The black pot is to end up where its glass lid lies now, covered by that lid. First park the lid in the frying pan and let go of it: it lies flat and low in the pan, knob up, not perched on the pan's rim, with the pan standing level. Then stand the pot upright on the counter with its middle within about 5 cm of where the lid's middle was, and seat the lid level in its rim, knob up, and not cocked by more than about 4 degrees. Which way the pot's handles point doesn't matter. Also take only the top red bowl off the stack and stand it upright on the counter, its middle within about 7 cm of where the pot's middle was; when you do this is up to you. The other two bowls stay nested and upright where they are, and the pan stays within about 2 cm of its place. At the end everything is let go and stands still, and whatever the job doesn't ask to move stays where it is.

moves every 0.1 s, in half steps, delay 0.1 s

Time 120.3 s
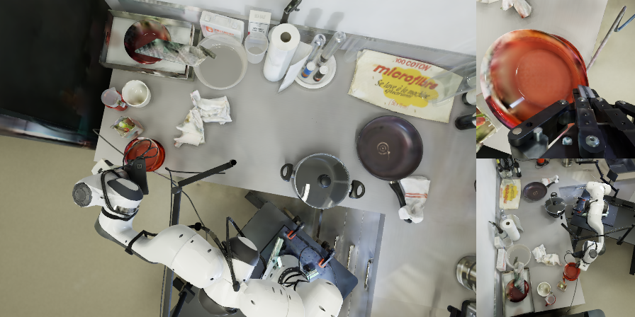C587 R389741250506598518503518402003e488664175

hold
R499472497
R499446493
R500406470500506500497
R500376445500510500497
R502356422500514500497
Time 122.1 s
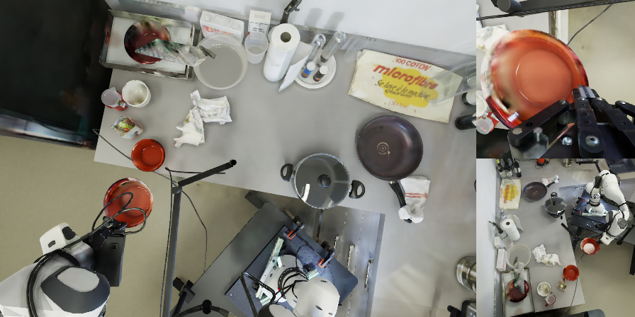C587 R408675206511598517479519404003e512617150

R669486411501518503497
R674498435500518504497
R675506456501518507497
R674516483502518510497
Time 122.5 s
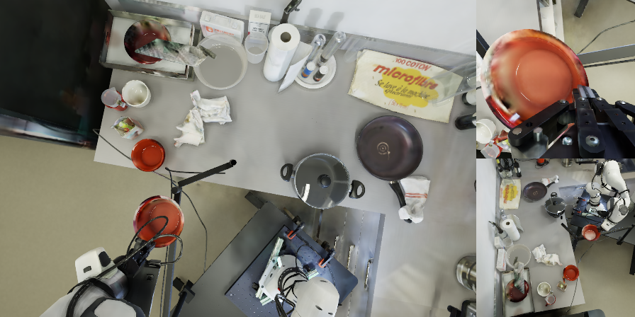C587 R433671194516598516472520406003e534606139

R671522504502518510497
R664526525501518512497
R656528539501518512497
R646530556504516511497
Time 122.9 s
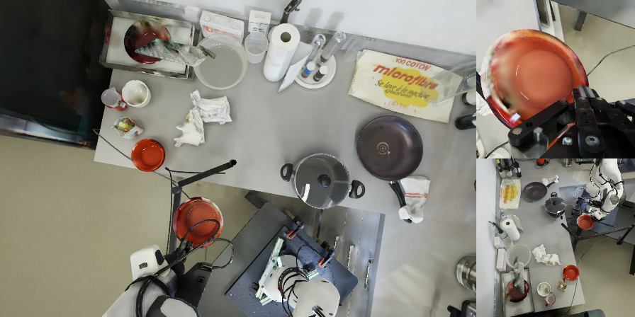C587 R461675195517598513462519409003e556603130

R641530567505512509497
R634530582507510508497
R632528592507510508497
R629526599508508506497
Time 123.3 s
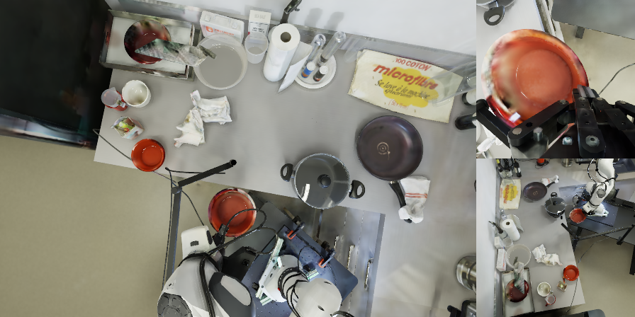C587 R485682202517598510453517413003e569605123

R629526604508508506497
R625528608509508504497
R620532613509510504497
R613540619510510502497
